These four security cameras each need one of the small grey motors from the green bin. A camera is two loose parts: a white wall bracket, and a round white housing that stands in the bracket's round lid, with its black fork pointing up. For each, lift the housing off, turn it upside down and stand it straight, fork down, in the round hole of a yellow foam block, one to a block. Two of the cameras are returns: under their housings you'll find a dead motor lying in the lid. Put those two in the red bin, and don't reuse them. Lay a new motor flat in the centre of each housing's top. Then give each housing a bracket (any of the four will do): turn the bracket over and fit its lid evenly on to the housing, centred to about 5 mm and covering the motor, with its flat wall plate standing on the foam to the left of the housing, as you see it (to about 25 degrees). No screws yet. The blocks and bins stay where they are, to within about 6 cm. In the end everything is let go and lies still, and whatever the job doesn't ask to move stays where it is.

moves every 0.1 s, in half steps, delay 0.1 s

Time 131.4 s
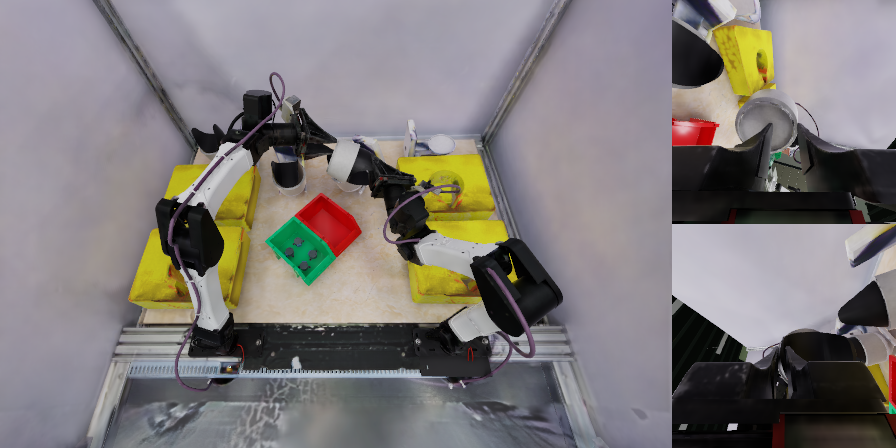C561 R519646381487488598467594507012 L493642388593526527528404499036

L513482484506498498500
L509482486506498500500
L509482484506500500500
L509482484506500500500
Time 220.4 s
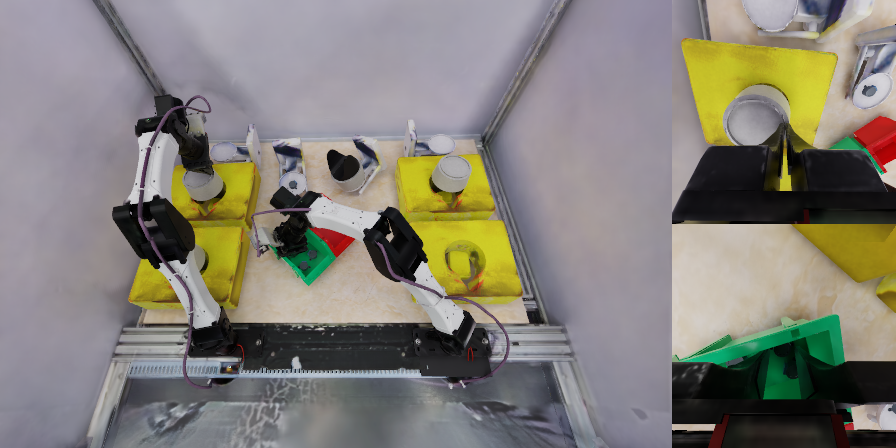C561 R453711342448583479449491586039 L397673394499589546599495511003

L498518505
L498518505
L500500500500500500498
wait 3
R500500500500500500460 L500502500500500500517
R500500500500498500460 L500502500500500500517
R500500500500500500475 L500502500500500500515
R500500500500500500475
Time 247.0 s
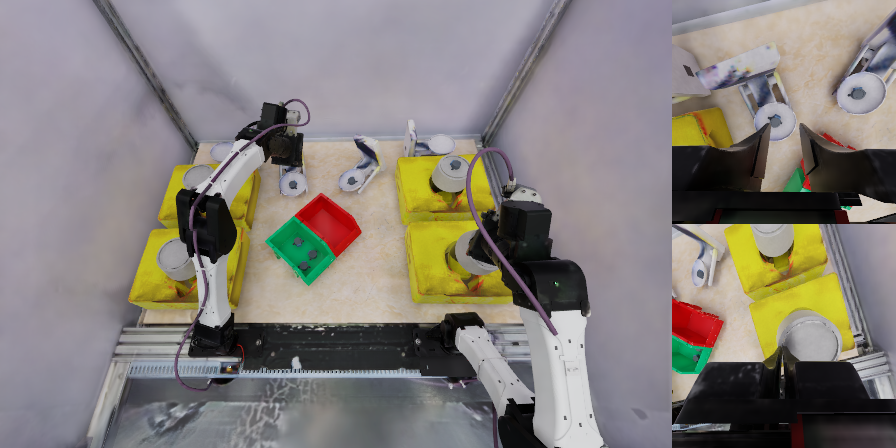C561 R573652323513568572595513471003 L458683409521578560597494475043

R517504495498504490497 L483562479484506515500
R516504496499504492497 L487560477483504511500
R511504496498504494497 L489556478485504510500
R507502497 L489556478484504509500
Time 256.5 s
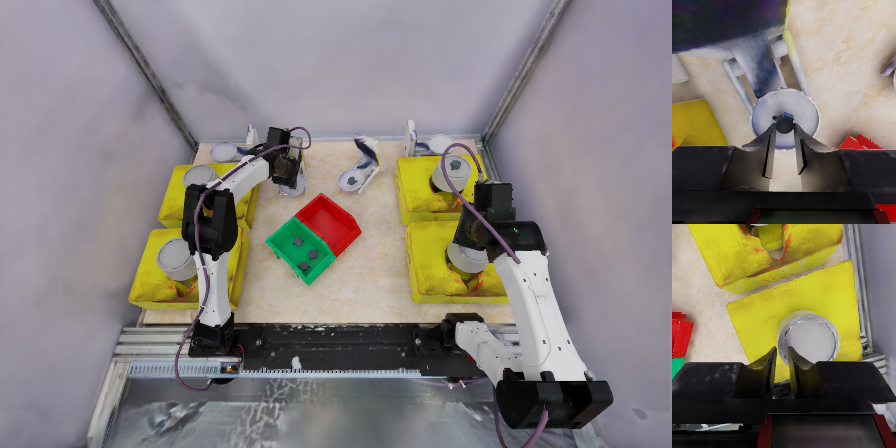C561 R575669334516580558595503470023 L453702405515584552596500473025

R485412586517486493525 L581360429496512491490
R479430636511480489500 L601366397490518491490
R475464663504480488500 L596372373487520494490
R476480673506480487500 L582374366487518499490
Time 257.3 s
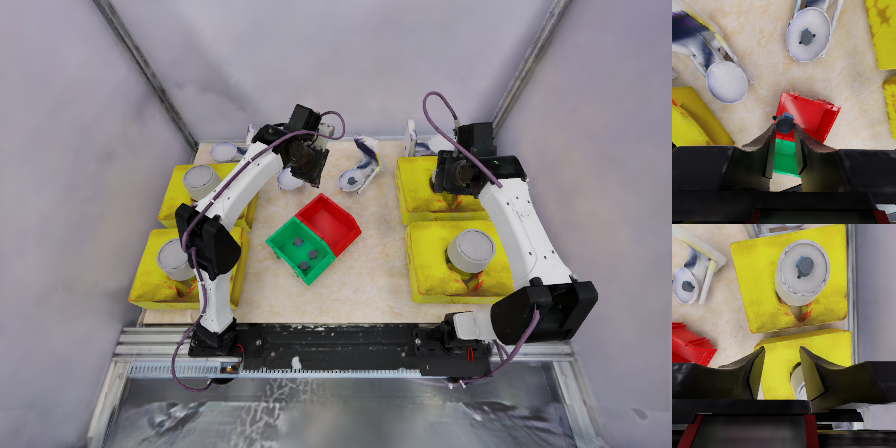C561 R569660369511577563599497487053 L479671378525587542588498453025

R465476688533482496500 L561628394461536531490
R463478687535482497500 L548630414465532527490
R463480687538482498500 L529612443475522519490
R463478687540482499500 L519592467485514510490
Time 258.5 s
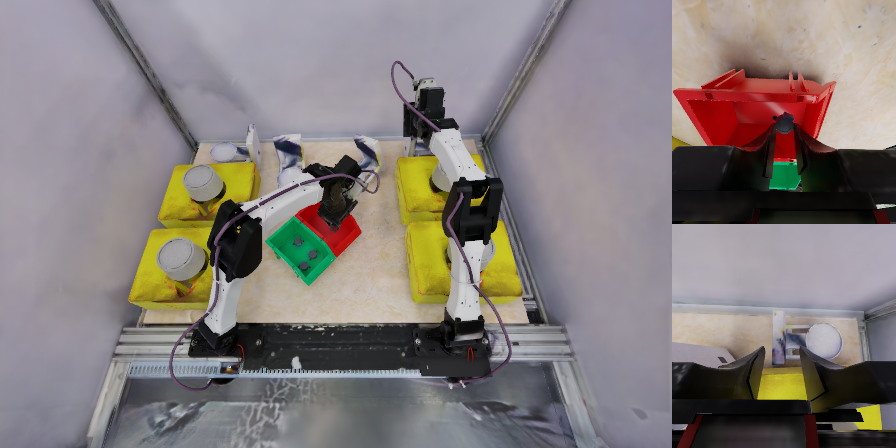C561 R560675440504552585600491500053 L491700360516597519576501435025

R503472535523498504500 L497536503
R504466526519498503500 L498532501
R506476519514500503500 L500532496494502502490
R506482515512500502500 L500532494494502502490
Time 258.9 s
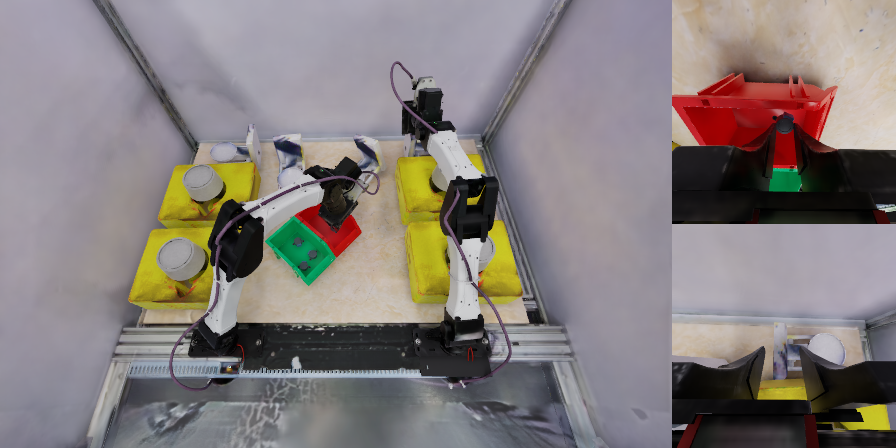C561 R559674444504547588600492500053 L491702361517596520576501435025

R506482515512500502500 L497532493494502502490
R506482515512500502500 L497532493493502503490
R506486510510500503500 L498526494494502502490
R505494507 L499518498
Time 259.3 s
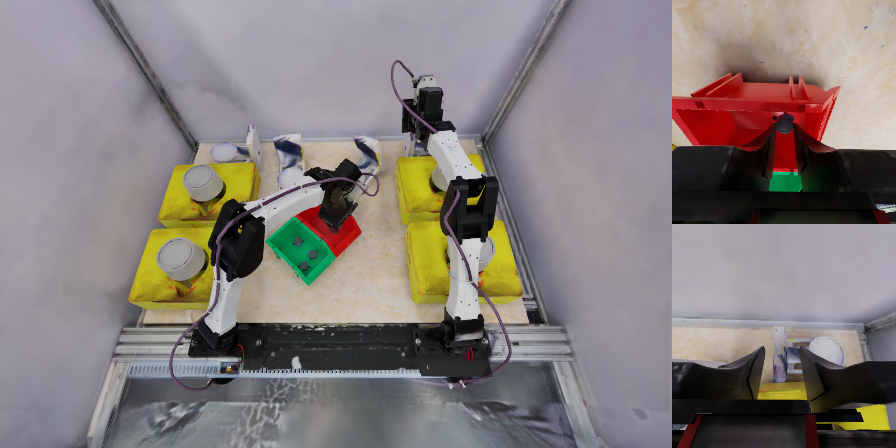C561 R560672445504544590600492499053 L491704360516597520576501435025

L501508497
hold
R497498499
R497498497
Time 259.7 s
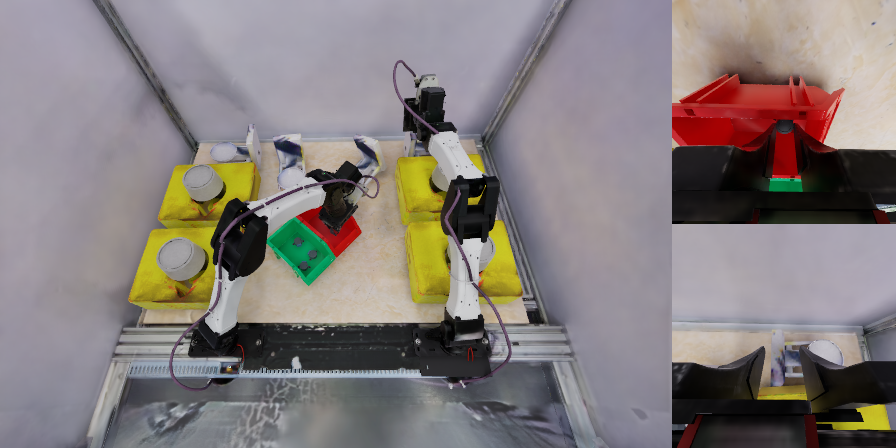C561 R561672446504542591600493499053 L491706360515597519575501434025

hold
hold
R497496499
R497494499
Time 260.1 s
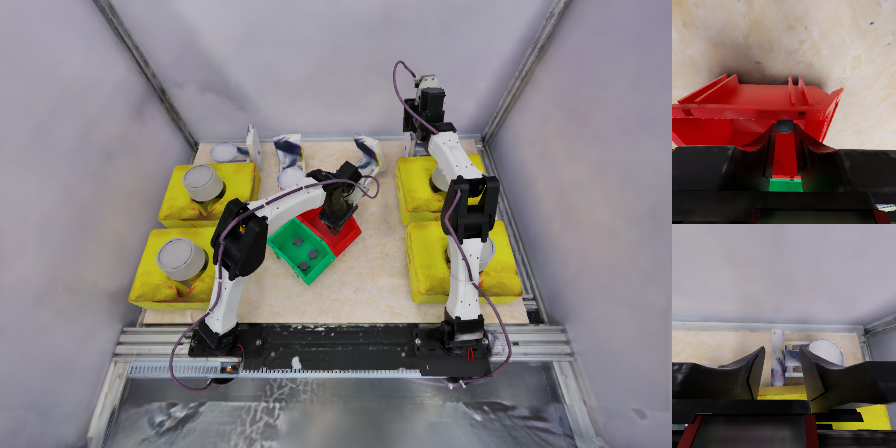C561 R560673446504542590600493499053 L491706360516597518575500434025

R497496499
R499496498
R497496499
R497496499
R499494498
R499496498
R499496498
R499496498
R499496498
R495502498500500506500 L500498500500500500514
R490508496501500513500 L500498500500500500514
R490526496501500513500 L501464502502500499513
R491534499502500510500 L501428504
R493530505507500506500 L498388501505500496476
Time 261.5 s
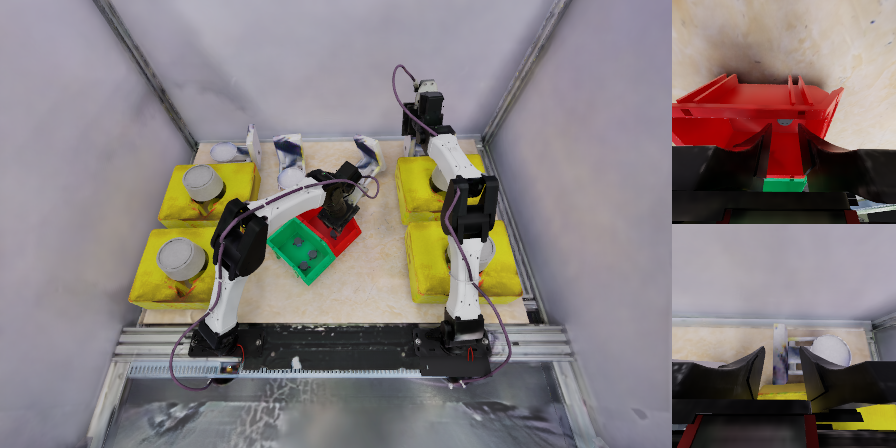C561 R560678445502546589600496500053 L491705359515597517575500434038

R496522510510500504500 L499354503510500492476
R496518510510500504500 L470348484513498490483
R497516510510500504500 L443342471514496488500
R498504512509498501500 L420350478524488480500
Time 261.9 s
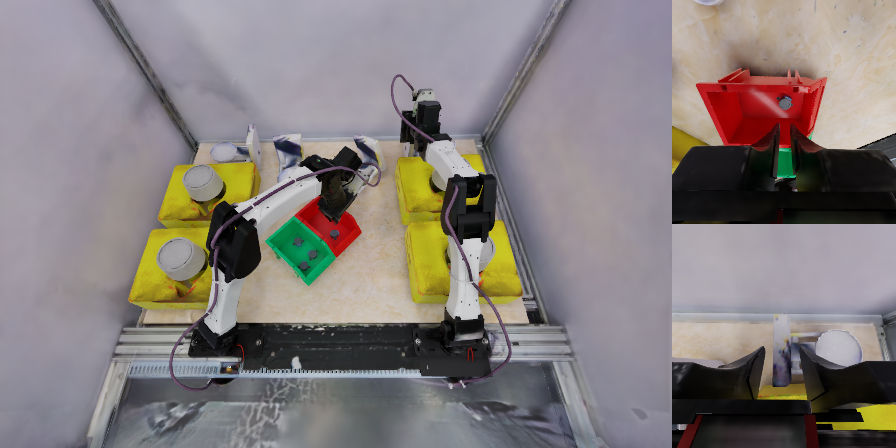C561 R559684444502546589600497499053 L491690360518596521575500434015

R500498511508498499500 L408366490532482472500
R500492511507498497500 L399430501533474476500
R499494509506498498500 L407482516535470480500
R501496508506498498500 L427530516534474489500
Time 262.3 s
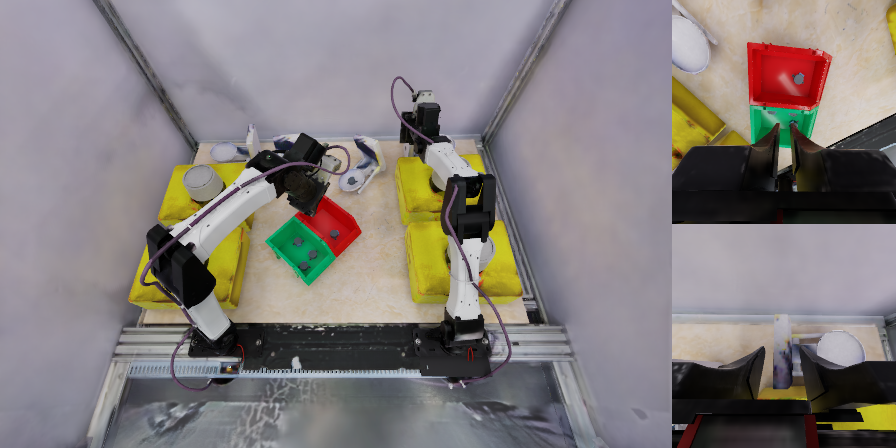C561 R559684445501544590600497500053 L474672355525590535581500442015

R500498506 L441552515533478496500
R500498506 L466548511532488500500
R500500506 L482534509533494502500
R501504502 L495522515529496502500
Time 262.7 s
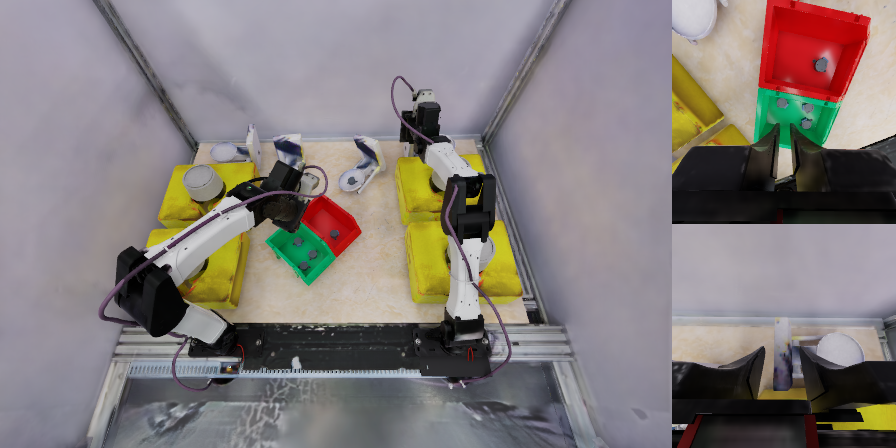C561 R559683445501542591600497500053 L463684350522588543585504448015

R501506502 L499520520522498500500
R502510499 L506506521517500500500
R502508499 L509496522514500499500
R502510499 L508488520513498499500
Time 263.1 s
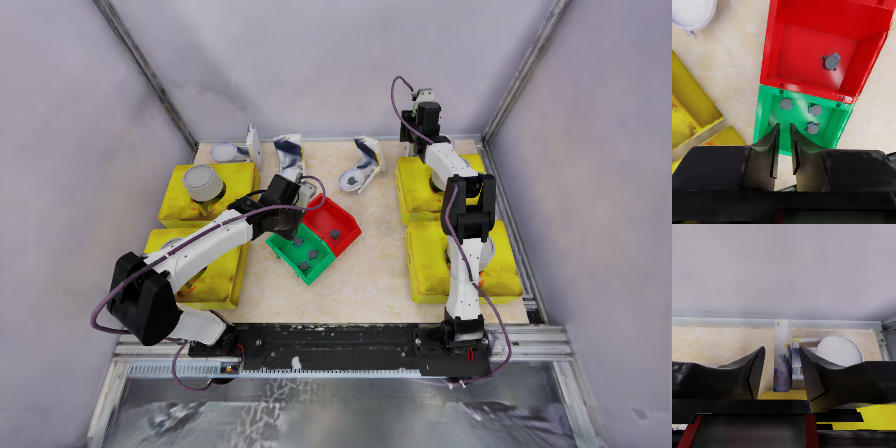C561 R559683446501541591600497501053 L461689350520586548586508449015

R502508499 L507488519513498499500
R502508499 L506488515511498500500
R502508499 L505490513509500501500
R502508499 L504492509506500500500
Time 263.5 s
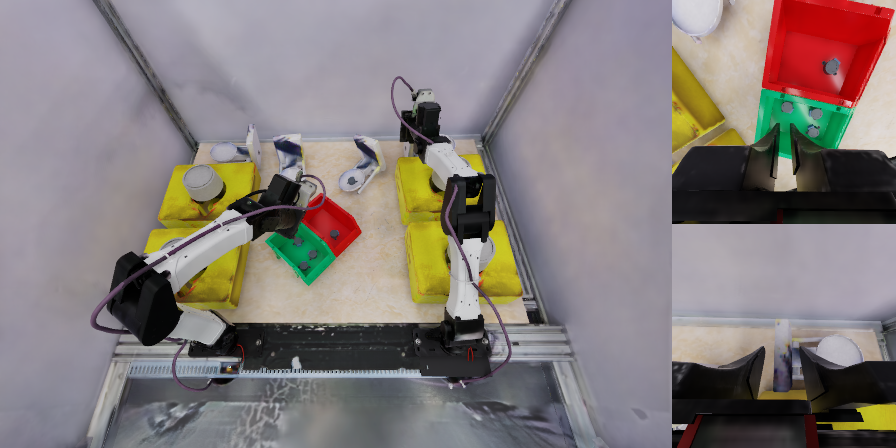C561 R559683446501541591600496501053 L462688351521584550586509450015

R502506499 L503494507
R502508499 L501494504
R502506499 L501496502
R502506499
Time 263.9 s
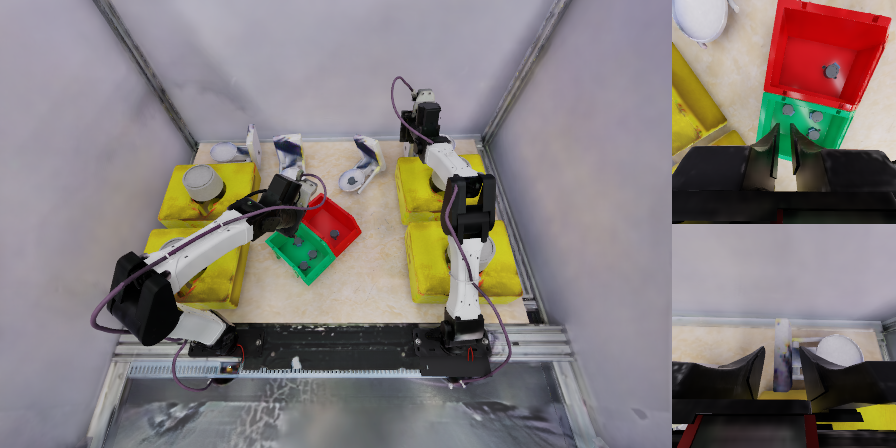C561 R559683446501541591600496501053 L462688352520583552586510450015

R500506500
R502506499
R502506499
R500506500
R500506500
R500506500
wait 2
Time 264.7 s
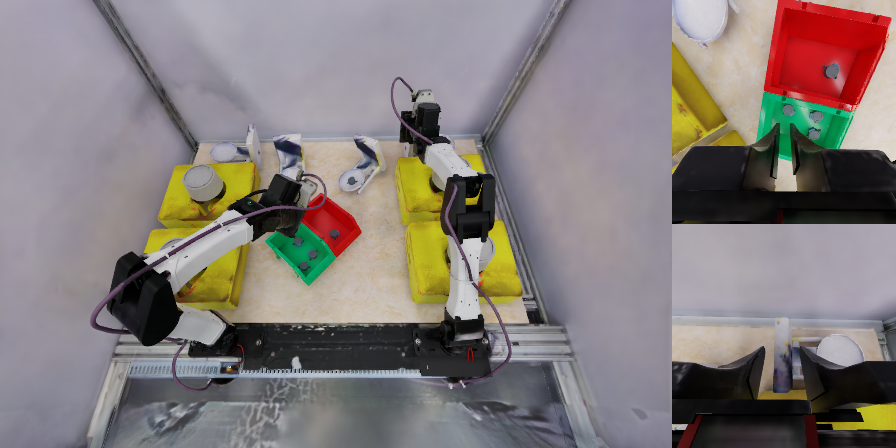C561 R559684446501542591600496501053 L462688352520583552586510450015

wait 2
L499516503498498501500
L498532505494498502500
L498550505
L497566503494498502500
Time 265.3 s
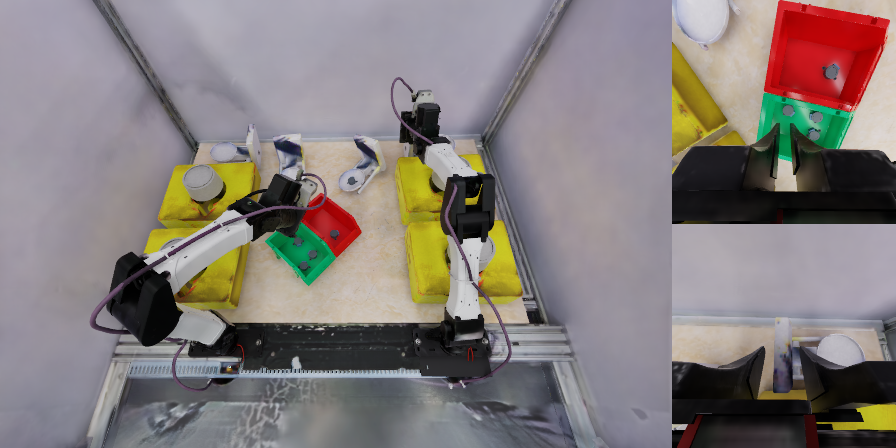C561 R559684446501542591600496501053 L462687353521583553586510450015

L495584498493498505526
L495588498495498504526
L496584501496498501518
L498580505
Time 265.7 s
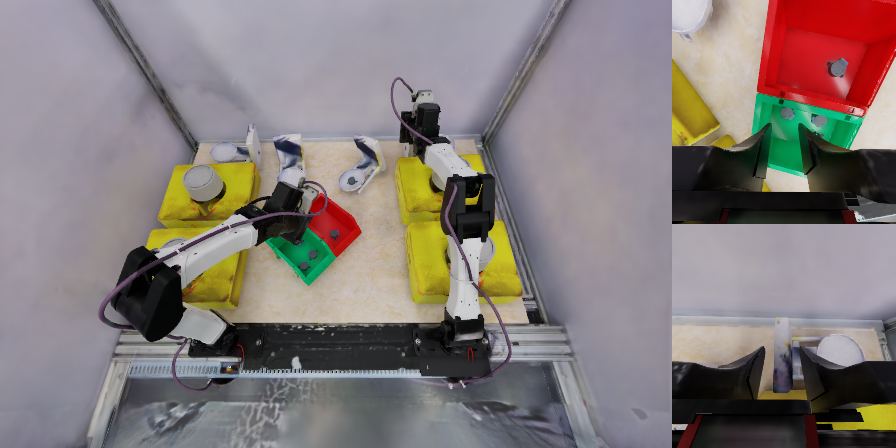C561 R559684446501542591600496501053 L462696352520584551586510450040

L498574505
L500568504
L499554503
L497548503
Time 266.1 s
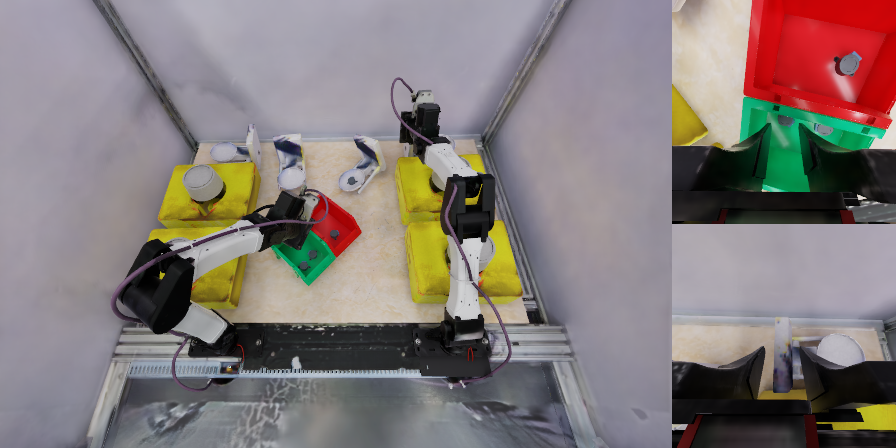C561 R559684446501542591600496501053 L462704352520584551586510450040

L496546501
L493546499
L493546494494498502500
L491542495495498504500
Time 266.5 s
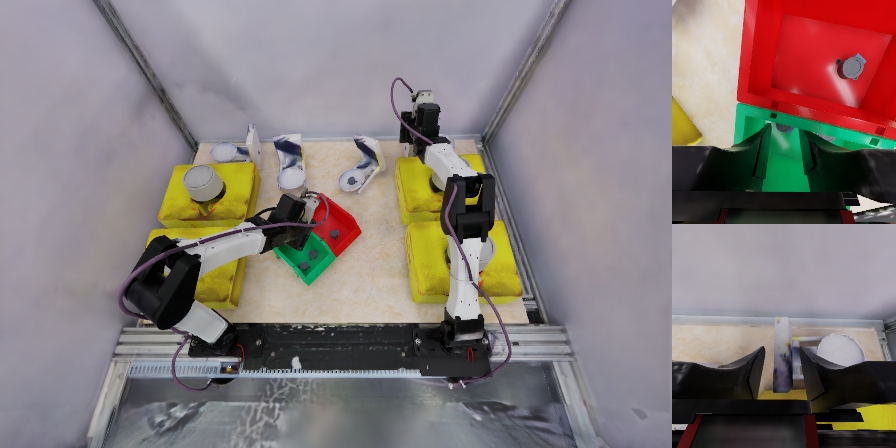C561 R559684446501542591600496501053 L463707353521583552586510450040

L494526496496498501500
L493516499498498501500
L492514497
L492514497
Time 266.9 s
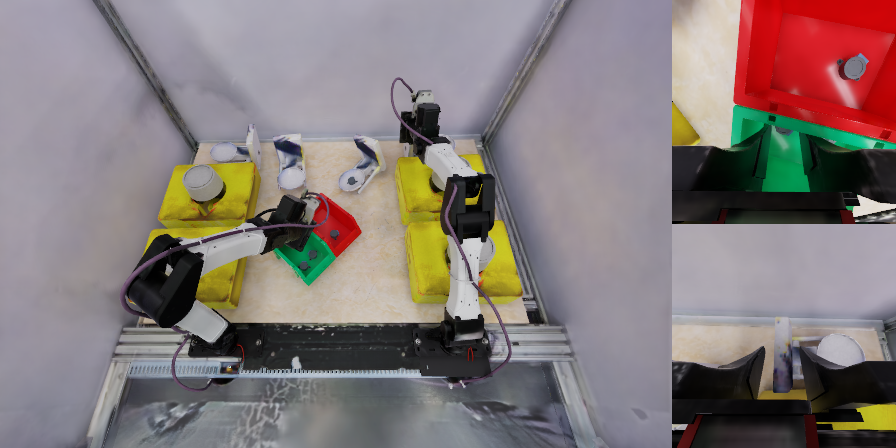C561 R559684446501542591600496501053 L463708353521582553586510450040

L492514497
L492514497
L492514497
L494514496
L494514496
L496512495
L497510497
L497508497
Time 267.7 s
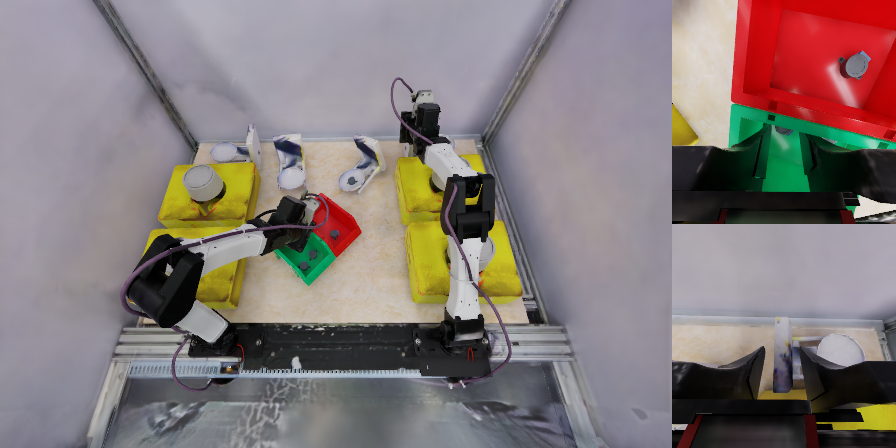C561 R559684446501542591600496501053 L462709353521582553586510450040

L497506499
L497506499
L497506499
L499504498
hold
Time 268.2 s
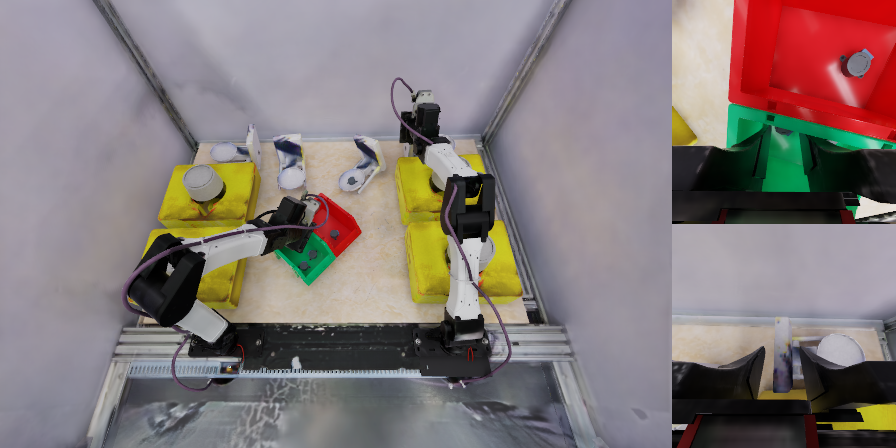C561 R559684446501542591600496501053 L462710353521583552586510450040

hold
hold
R500498500500500500460 L500500500500500500460
R500498500500500500460 L500500500500500500460
R500498500500500500460 L500500500500500500472
